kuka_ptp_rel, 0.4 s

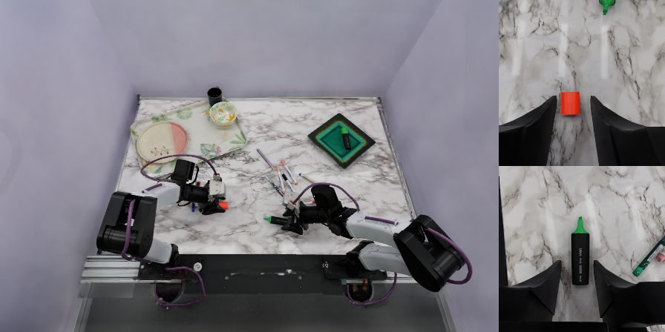R joints 35 70 13 15 -38 -28, 155 -80 30, 12 84 -53, 99 -17 -3, 45. L joints -10 84 31 -15 57 64, 216 139 39, 4 -86 -50, -100 -6 2, 44. Camera -160 54 966, 50 -1 -87, 0 -100 1

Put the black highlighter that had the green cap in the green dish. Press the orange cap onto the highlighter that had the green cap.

R: PTP_REL {A1 0.03, A2 3.91, A3 -1.02, A4 4.60, A5 -0.08, A6 -0.17}
R: GRIP(44.4)
L: PTP_REL {A1 0.14, A2 2.21, A3 -1.12, A4 3.15, A5 0.04, A6 0.19}
L: GRIP(44.2)
